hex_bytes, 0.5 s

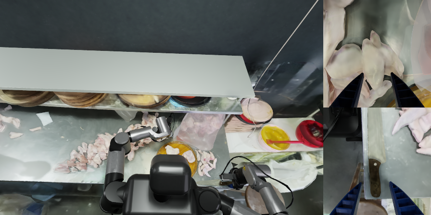R 460 1204 224, -18 98 1, 1 -1 100, 45. L 60 1241 567, 10 95 28, 95 -1 -32, 45. Camera 1280, 2 84 55, 100 -2 0

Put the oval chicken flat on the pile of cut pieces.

8008008008008008008DA80A7F287480381880D91C
